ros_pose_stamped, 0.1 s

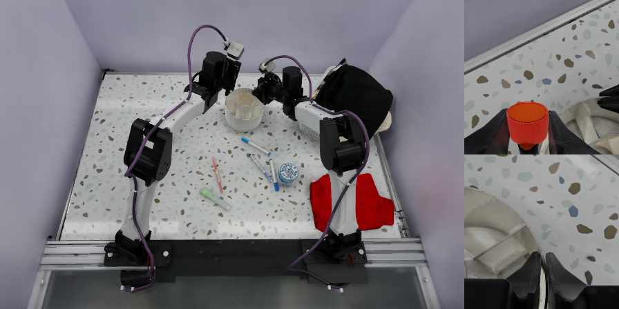R 580 -78 95, 67 66 -35, 70 -71 0, 6. L 581 11 184, 84 -43 -33, -48 -88 -7, 26. Camera -149 42 945, 47 -3 -88, -1 -100 3
right_pose: {position: {x: 0.5798, y: -0.0781, z: 0.0951}, orientation: {x: -0.759, y: -0.313, z: -0.530, w: 0.215}}
right_gripper: {position: 0.0057}
left_pose: {position: {x: 0.5805, y: 0.0114, z: 0.1838}, orientation: {x: 0.785, y: -0.220, z: 0.568, w: 0.116}}
left_gripper: {position: 0.0255}

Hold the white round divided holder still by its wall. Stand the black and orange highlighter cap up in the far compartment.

right_pose: {position: {x: 0.5816, y: -0.0812, z: 0.0951}, orientation: {x: -0.761, y: -0.307, z: -0.532, w: 0.209}}
right_gripper: {position: 0.0000}
left_pose: {position: {x: 0.5769, y: -0.0065, z: 0.2127}, orientation: {x: 0.757, y: -0.222, z: 0.596, w: 0.149}}
left_gripper: {position: 0.0000}
